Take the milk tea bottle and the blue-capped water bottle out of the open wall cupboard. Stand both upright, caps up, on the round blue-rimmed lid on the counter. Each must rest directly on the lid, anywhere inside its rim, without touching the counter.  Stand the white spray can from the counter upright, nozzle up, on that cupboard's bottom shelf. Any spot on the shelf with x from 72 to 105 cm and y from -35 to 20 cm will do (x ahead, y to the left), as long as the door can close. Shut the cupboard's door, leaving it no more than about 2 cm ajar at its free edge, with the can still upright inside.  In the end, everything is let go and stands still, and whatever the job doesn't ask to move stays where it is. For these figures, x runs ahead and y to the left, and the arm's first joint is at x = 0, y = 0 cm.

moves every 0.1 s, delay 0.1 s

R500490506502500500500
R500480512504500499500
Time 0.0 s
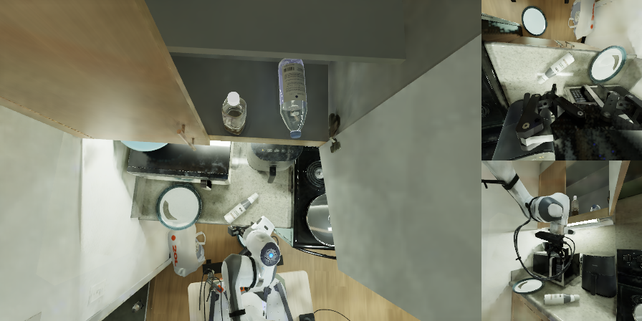C579 R502783234474594521403475493088e520692104

R500461524508499498500
R500446533512499497500
R500431541515499497500
R501423545517499496500
R502418548517499496500
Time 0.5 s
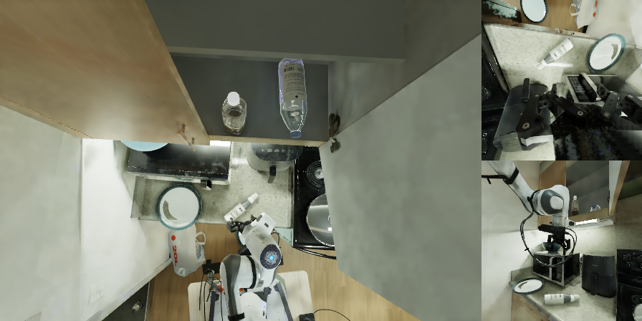C579 R501768243475592532403477489088e520692104

R502417549517499495500
R501417551517499495500
R501419554517499495500
R500420556517499495500
R500421557517498494500
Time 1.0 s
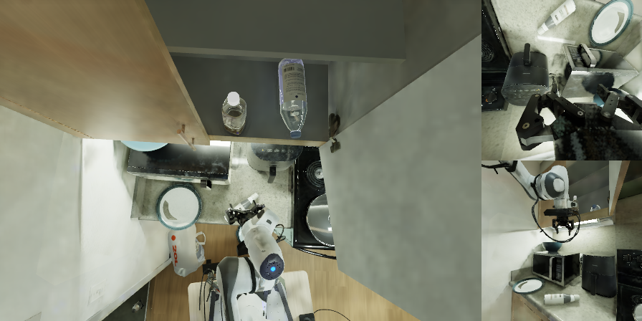C579 R502737259478583551403484484088e519692107

R500421558517498494500
R499420558518498494500
R499418557519498496500
R499416556520498496500
R500415555521497498500
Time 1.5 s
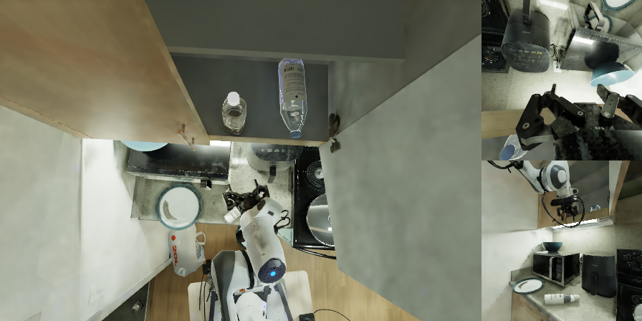C579 R502708277481570569402493480088e517690116

R499413553523496500500
R499412552524496502500
R499412550526495503500
R498417545525495503500
R498423541524495503500
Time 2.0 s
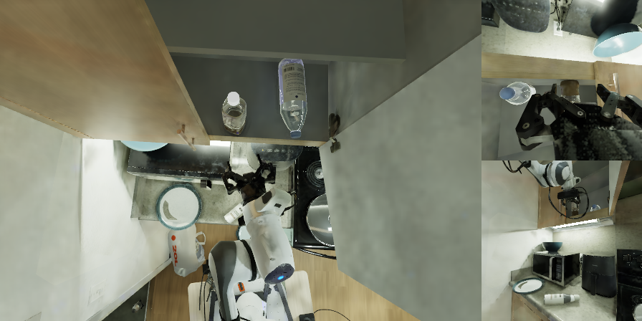C579 R502673294476543587403498475088e515691128

R497438533520496503500
R497450527516497502500
R498467520511498501500
R498479514507499500500
R498487509504499500500
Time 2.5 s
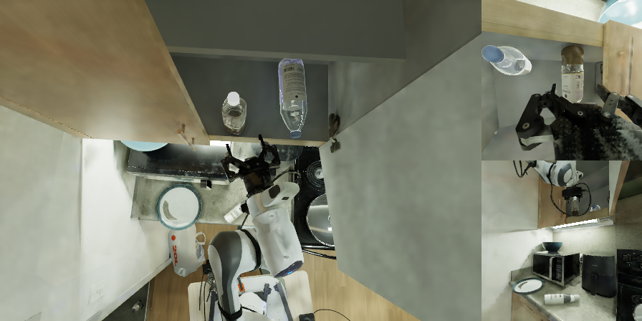C579 R502658301472527592404499472088e513692137

R498490506503499500500
R499492505
R499493504
R499495504
R499497503
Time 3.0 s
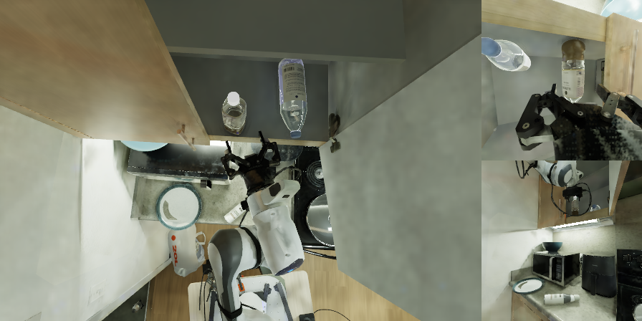C579 R502656303472525593404500471088e513692139

R500498502
hold
hold
hold
hold
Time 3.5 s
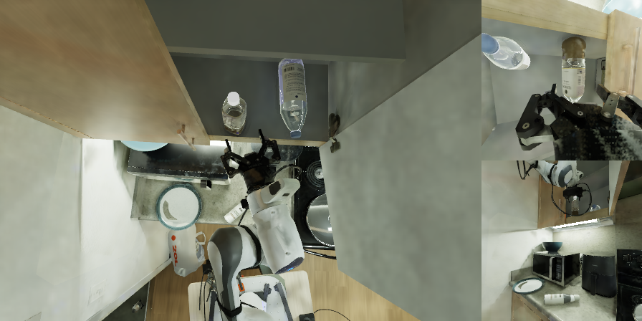C579 R501655304472524593404500471088e512693141

hold
R497501509
R493500518501500500500
R490500530
R487499538502500500500
R487498544
R487497546502501501500
R490496542
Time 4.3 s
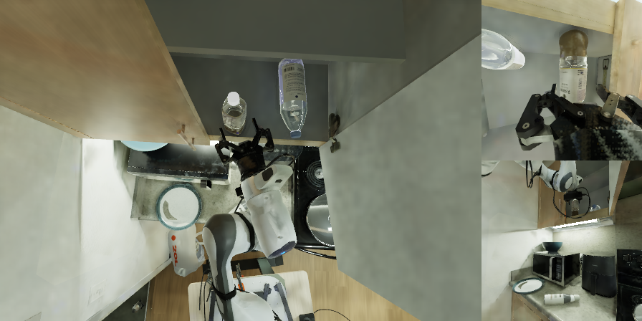C579 R497656313471523593405500470088e510696150

R493496537501501501500
R499496525
R503497515
R506497506
R507498502498500502500
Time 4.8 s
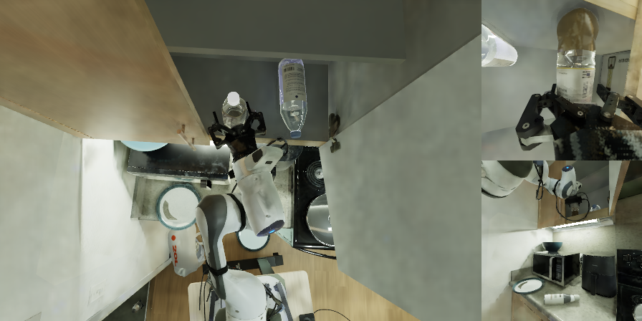C579 R493655323472520594404503471088e507702162

R507499500497500503460
R506501500498500502460
R503502500498500502460
R500503501499500501460
R498502500499500500460
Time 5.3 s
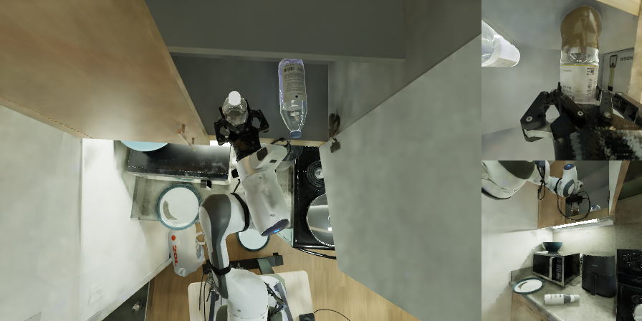C579 R495654324472521594404500471067e508703164

R498502500500500500460
R498502500500500500460
R498502500
R498502500
R498502500
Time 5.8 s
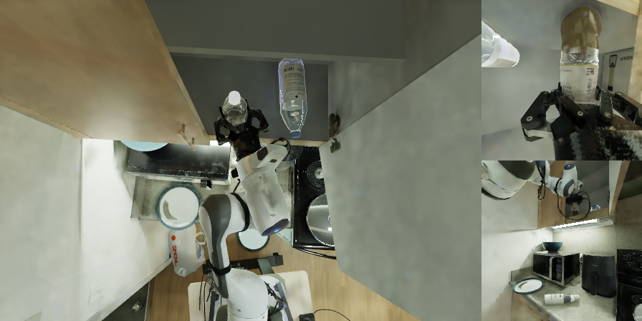C579 R495654324471521594404500471066e508703164

R499502500
R500498498
R500493496
R500489494
R500485492
R501485493
R502485493
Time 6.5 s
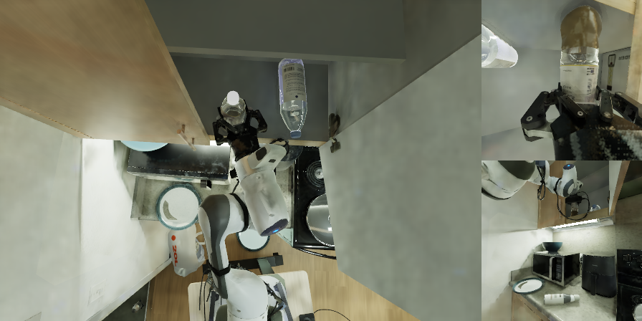C579 R494654323471521593404499470066e508703164

R503487495
R504489496
R504490496
R505490496
R505491497
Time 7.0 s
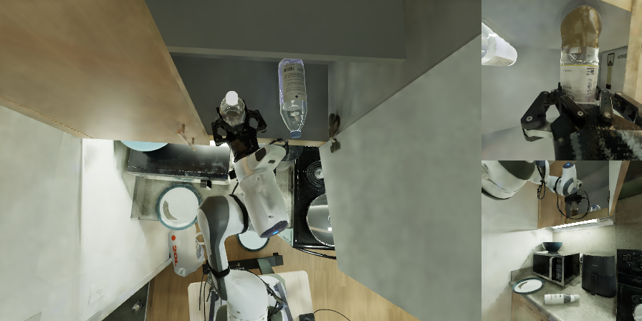C579 R493652322471521593405499470066e508703164

R504494498
R503497499
hold
hold
hold
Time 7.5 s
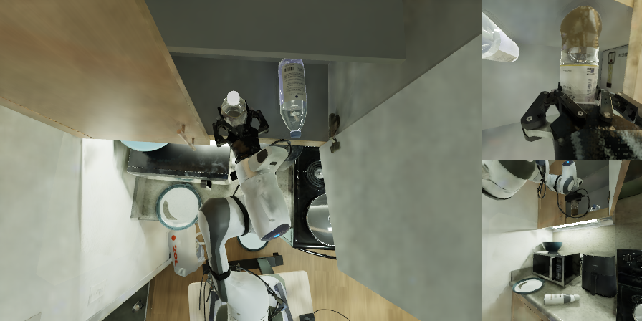C579 R494650321472521594404500471066e508703164

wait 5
R496499489500498500490
R492499478500495500490
R484499456500491500490
R476500436500486500490
R468509420500482500490
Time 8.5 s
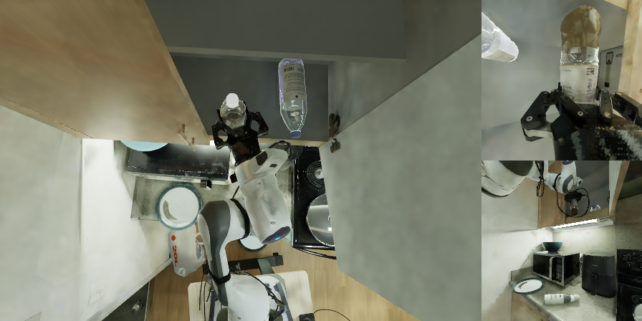C579 R493649318469521593405500469066e508701160

R463520411500479500490
R459542415500478500490
R456560421499477499490
R455580432499478499490
R455591441499479499490
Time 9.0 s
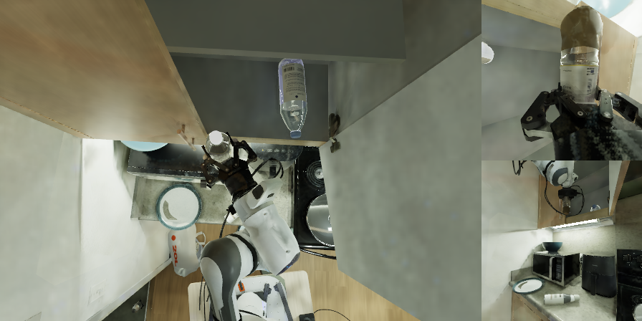C579 R482654296449520584415500448066e512692137

R455597447500479499490
R457597450501480499490
R459594451501480500490
R460591451502480500490
R461587451502480501490
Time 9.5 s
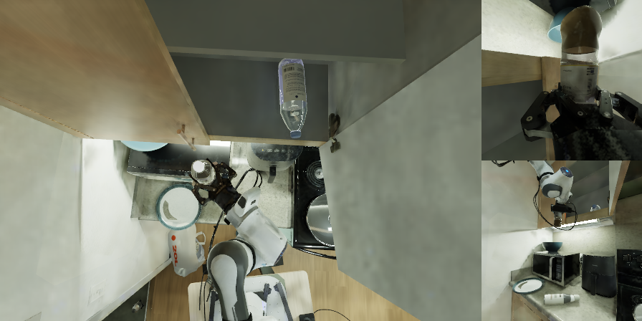C579 R466688283430522568430499429066e516690124

R461585451503480501490
R461584452503480501490
R461583453503480502490
R461582454503481502490
R461581457503482502490
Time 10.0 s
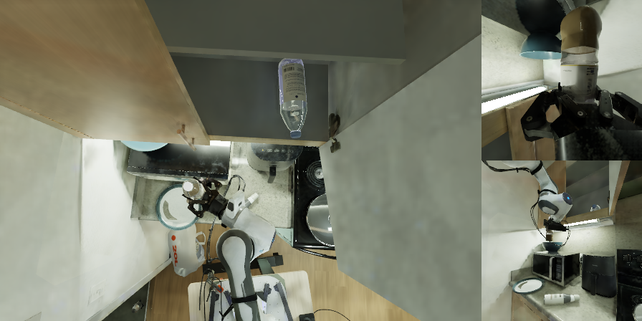C579 R452720270416523548450499413066e518690123

R461582461503482502490
R461582463502482502490
R462583467502483503490
R462583470502484503490
R464584473503486503490
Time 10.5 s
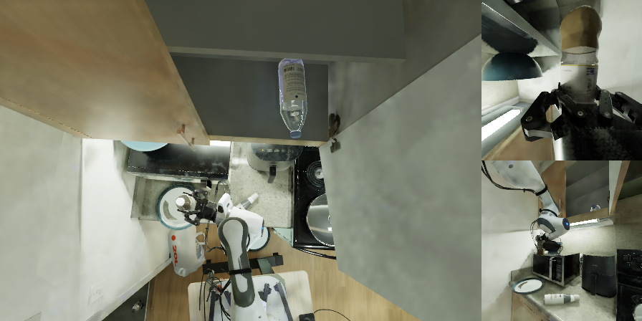C579 R438751258406523526473499404066e514691132

R465585477503487503490
R467587480503489503490
R468588484503490503490
R469587487503491502490
R469586490503492502490
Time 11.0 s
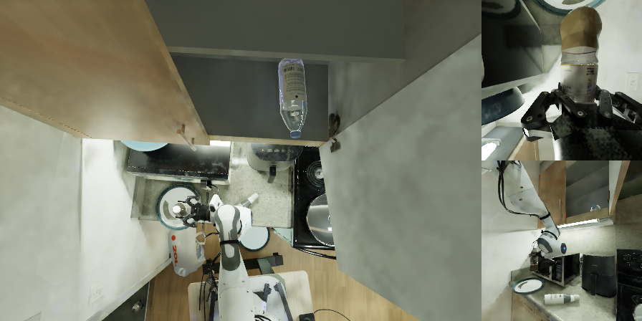C579 R427785250403523509490499401066e503697149

R475576494503495503490
R481568497502497503490
R488553500502499503490
R493539502503500503490
R496520503503501503490
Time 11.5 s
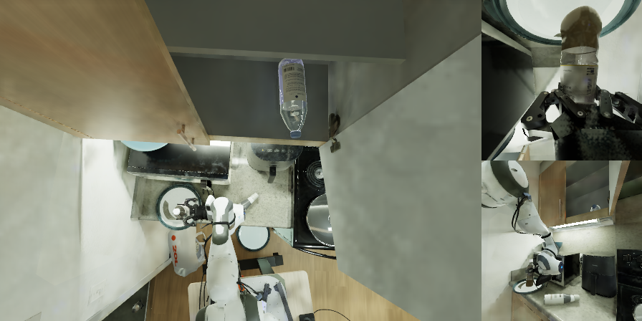C579 R420813247403524501498498400066e492708166

R497506502503502504490
R498497501503503504490
R498497500503503503490
R498497499503503503490
R498497498502503503490
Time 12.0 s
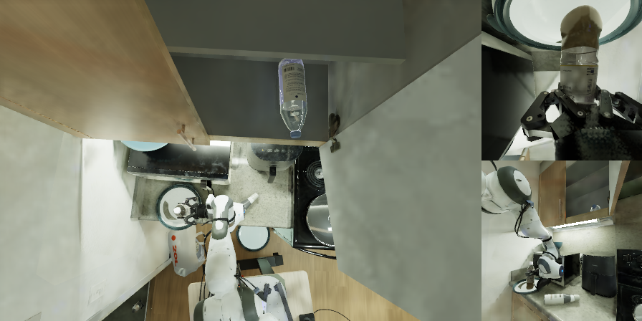C579 R420817248403523501499499400066e490711169

R499498497502502502490
R500499496
R501499496
R501498497
R501497498
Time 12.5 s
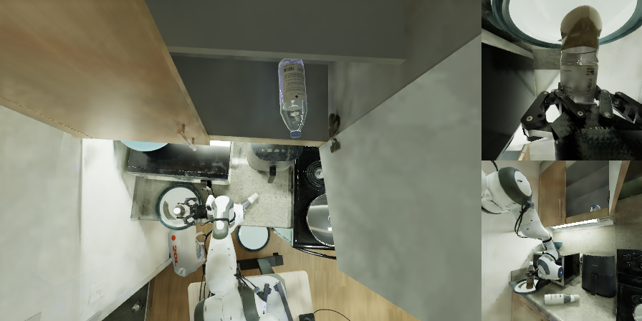C579 R419817248402520503497501400066e491711170

R501497498
R501497498
R500497498
R500497499
hold
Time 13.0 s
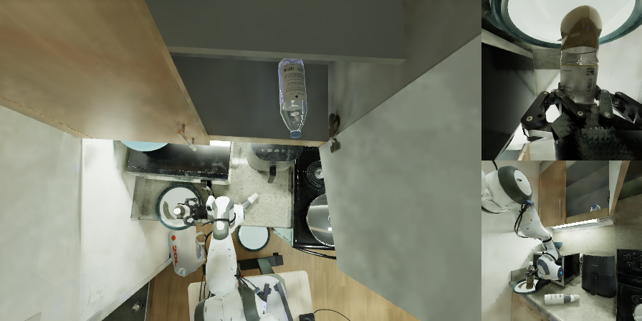C579 R419817247402520504497501400066e491711169

hold
hold
R500502500
R500502500
R500502500
R500502500
R500502500
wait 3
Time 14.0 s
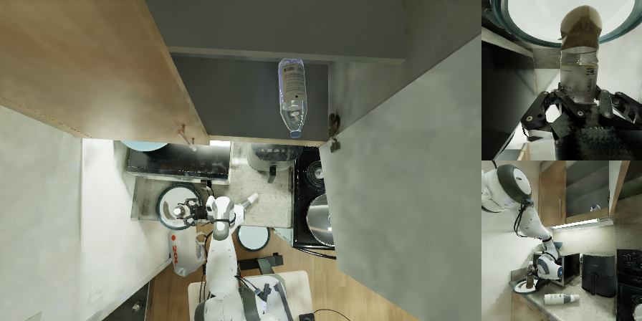C579 R419816247402520504496501400066e491710169

R500503500
R500504500
R500504500499500500522
R500504500500500500522
R500503500500500500522
R500503501500500500516
R500503501500500500507
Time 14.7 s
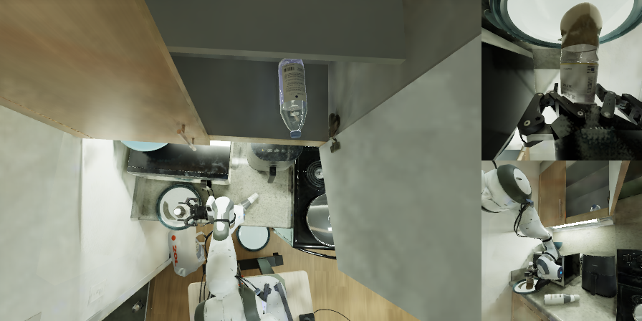C579 R419817247402520504496501400084e491710169

R500503501
R500503501
R500503501
R500503501
R500503501
R500503501
R500502501
R511499501
R522496501
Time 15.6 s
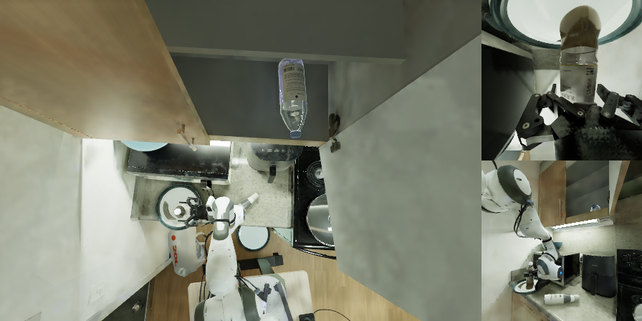C579 R419817247402521504496500400088e491710169

R541488499500500499500
R557480495
R565462489500501495500
R565445485500502492500
R558426481499504487500
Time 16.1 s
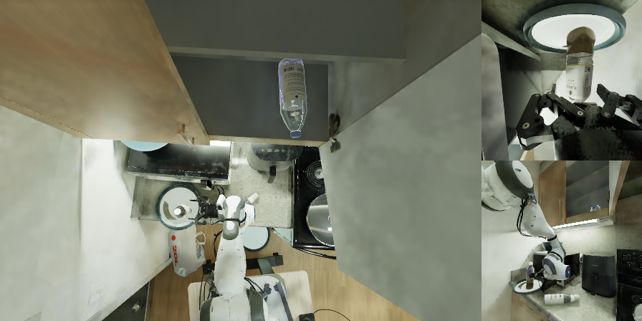C579 R435815250403525506494502400088e497707166

R552415478499506482500
R548409476499508480500
R547407473499509479500
R547410472499510479500
R548414473499510480500
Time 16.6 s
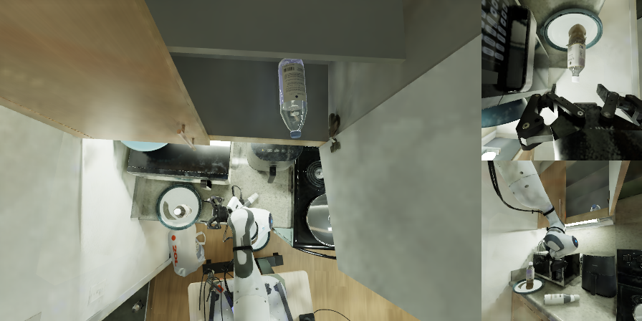C579 R456787248413547512488505401088e512693139

R548418477500511481500
R550421482500513482500
R552424490499516484500
R553425497499517485500
R554427507499520488500
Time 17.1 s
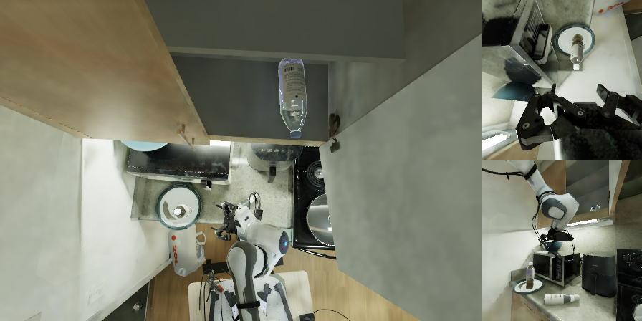C579 R474756244429566525476510403088e523691111

R554429512498521490500
R554432518498523493493
R555434523497524495493
R555436529497526498491
R555438535498527500500
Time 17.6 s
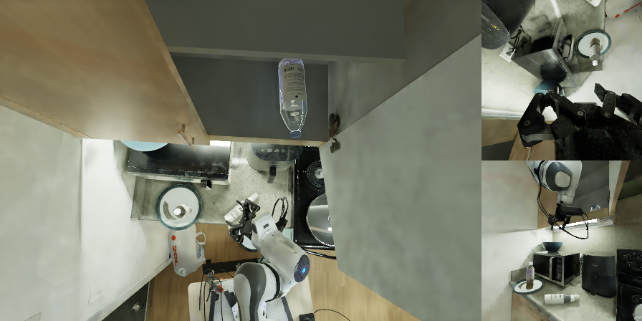C579 R494728251445571545451516415080e523693103

R554442543498529503493
R554444550499531505500
R555446557500533507492
R555447560501534508500
R555447562501535508492
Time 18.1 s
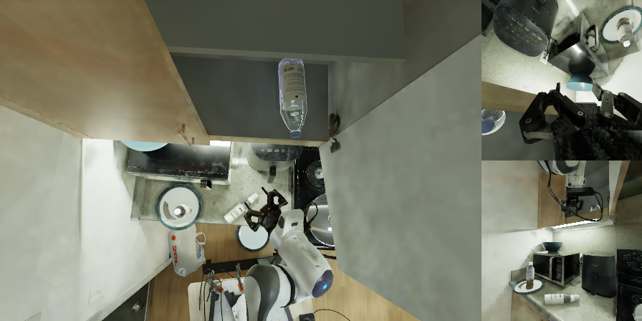C579 R514704265461566564422513439071e520691109

R556446562502535508500
R556445562502535509493
R556444562503535509500
R550448557503531508494
R544451552504528507500
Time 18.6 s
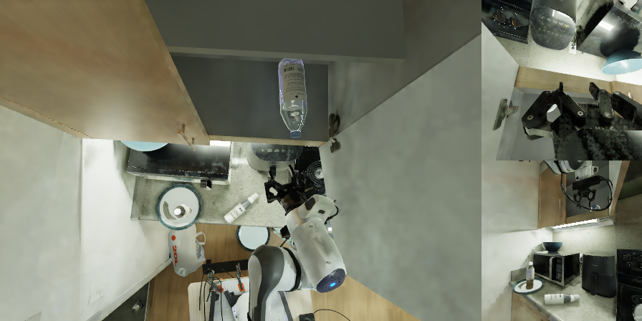C579 R533684285483559579403504476061e517691125

R532458540506520505500
R522462530508514502500
R514475519506509501500
R509485511504506500500
R507493506501504500500
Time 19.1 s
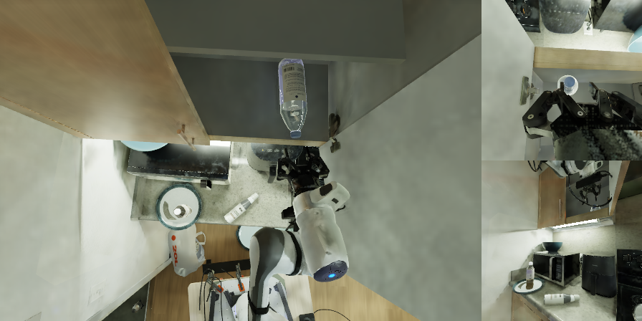C579 R542671296496552585400500495058e517692138

R506496504500504500500
R506498503500503500500
R506499503500503500500
R505500502
R503500502
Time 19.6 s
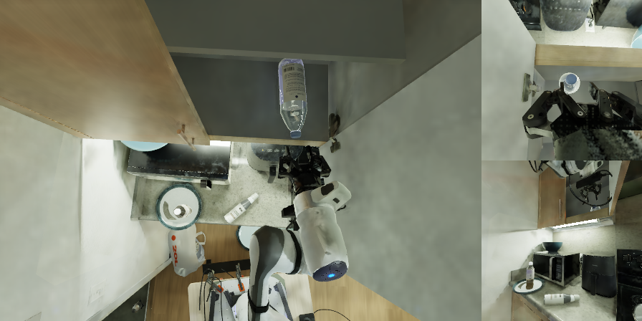C579 R543670297498551586400500498058e517692139

hold
hold
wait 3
R500505508
R499510516
R499516527
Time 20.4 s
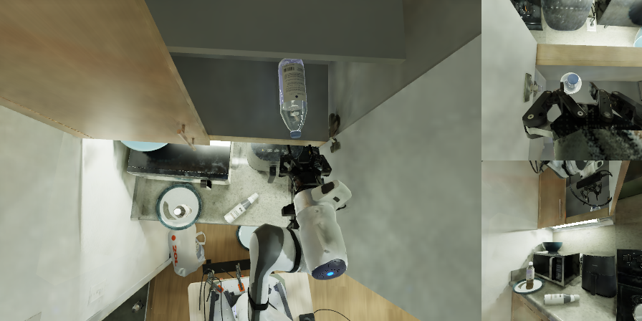C579 R543670298499551586400500499058e517693140

R499520534
R499518534
R498515530
R498507520
R497501511
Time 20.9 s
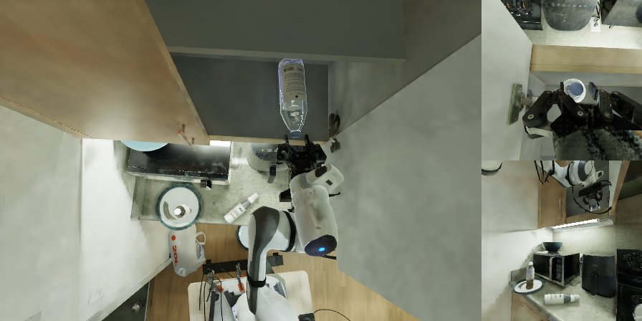C579 R544678308501552585400502500058e517695148

R497496504
R497495501
R497496500501498502460
R496498500500498502460
R497499500500499501460
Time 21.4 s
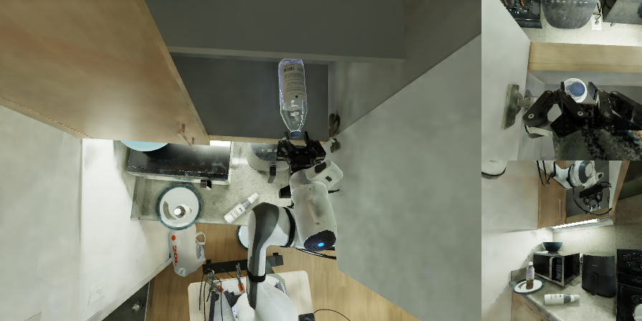C579 R544678310500551586400501500051e517696150

R498501500500499500460
R498501500499499500463
R499501500499499500467
R499501499499499499467
R499501499499499499467
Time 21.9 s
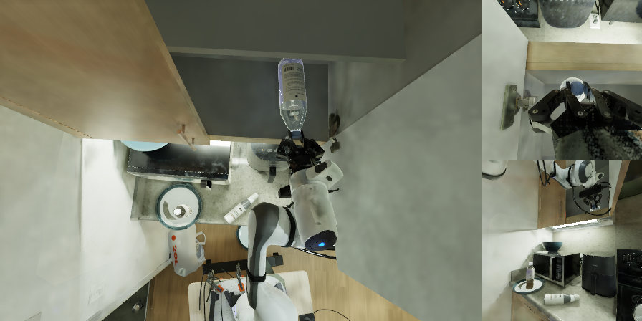C579 R543677310499551586400500500033e517696150

R500501498
hold
hold
hold
R501495497
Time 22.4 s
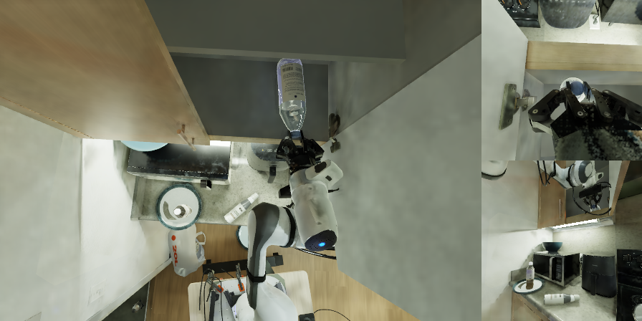C579 R543677310499552586400500499033e517696150

R501488494
R501482492
R501477491
R501482494
R502488497
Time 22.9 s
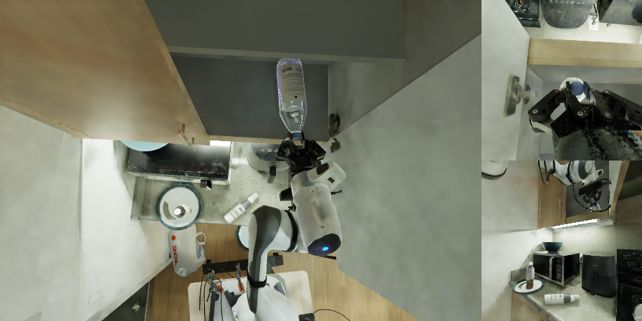C579 R542673308498552585400501498033e518696150

R502494500
R503497501
R503498501
R503498501
R503498501
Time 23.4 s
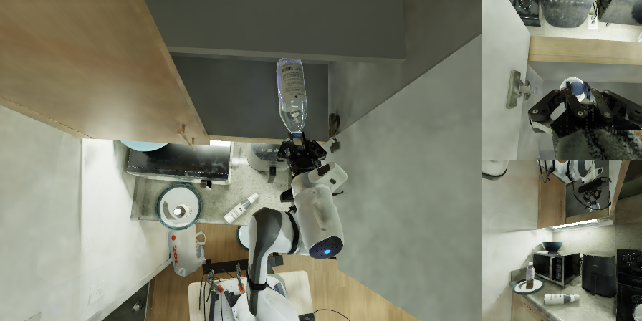C579 R542672307498552585400501497033e518696150

R502498501
R501498501
hold
hold
hold
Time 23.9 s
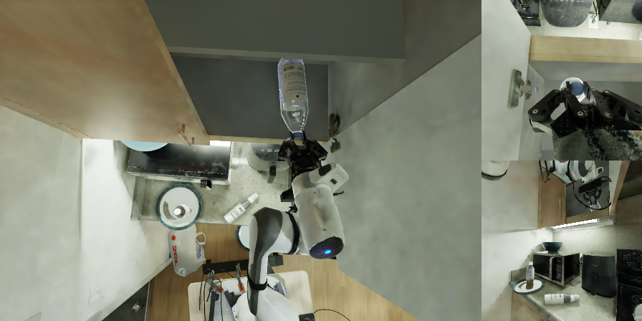C579 R543671307499552585400500498033e518696151

hold
R496497490499501500490
R491494480498501501490
R480490461496501502490
R469486443494500503490
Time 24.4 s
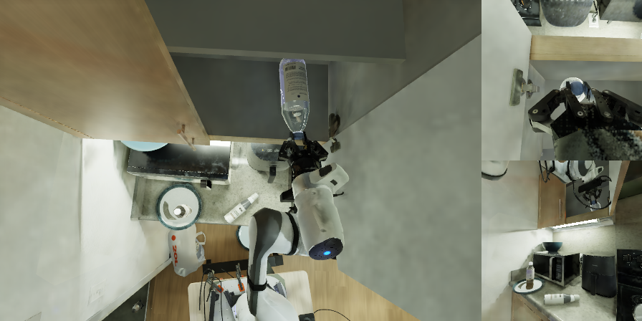C579 R543670306500552585400499500033e518696149

R459485424491499504490
R454485412490499505490
R453487405489500505490
R453489404488500505490
R450494406487500506490
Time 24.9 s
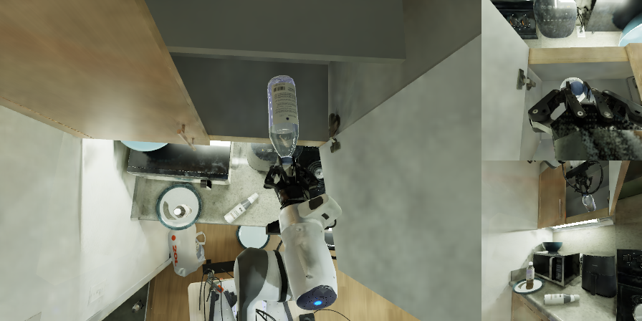C579 R530660283498559581400494502033e516692134

R448498410487500506490
R444507421486501507490
R440515430484502508490
R435528446482503509490
R431537458481504509490
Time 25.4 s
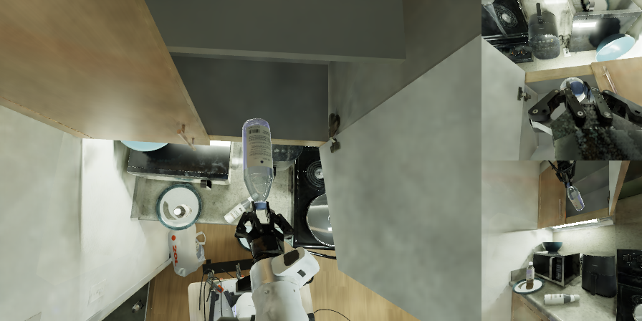C579 R510656253493571570401484506033e514690118

R428548474479505510490
R427556485478506510490
R427562495478506511490
R426564501478506512490
R425565502477505513490
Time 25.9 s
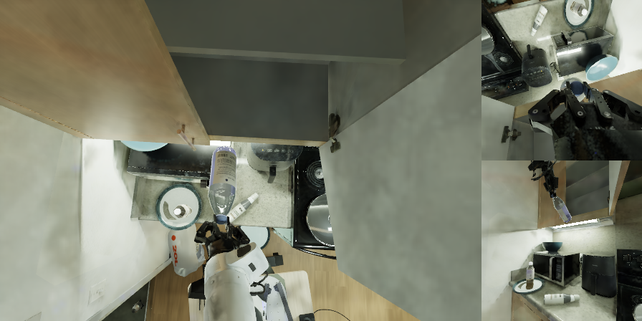C579 R484673246487585551405474519033e511690120

R424564501477505513490
R423562499477504514490
R423561498477505514490
R423560497477505514490
R423560497477505514490
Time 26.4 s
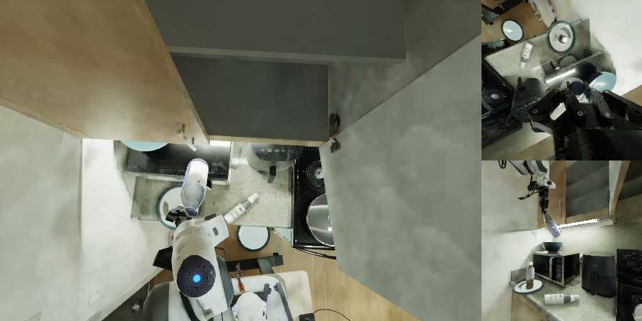C579 R457696249475593528413466535033e508691131

R423560497477505514490
R422559498478505514490
R423559500478506514490
R424560502478507513490
R430565505478511511490
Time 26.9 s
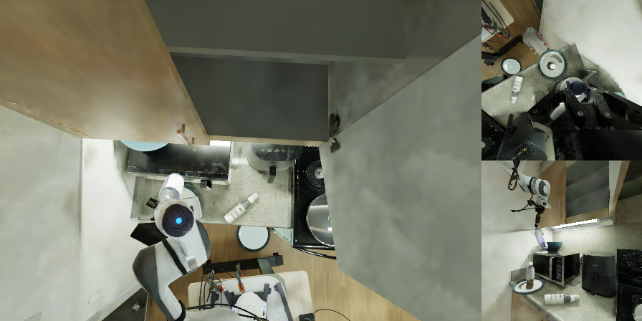C579 R431719251462592503421466551033e503695145

R435569508477513508490
R446574512476517504490
R454577514476519501490
R461578518476521498490
R466577520476522496490
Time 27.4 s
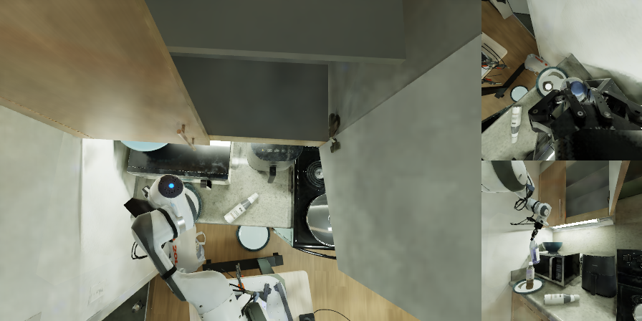C579 R412749256457589485436481574033e497703160

R471573518479519497490
R475568515483516497490
R481559509490510499490
R485550503494506501490
R488538498497503502490
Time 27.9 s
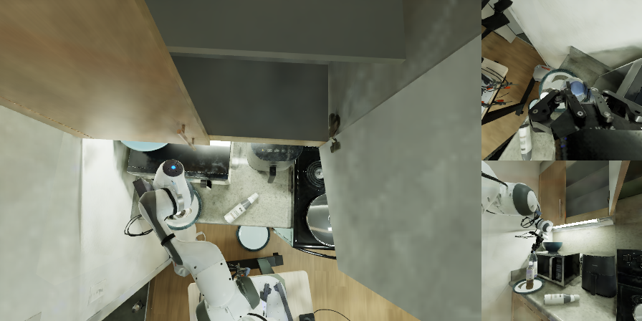C579 R406778263458587474452503588033e491715174

R491530494
R493517491
R493507490
R494500490
R494498491
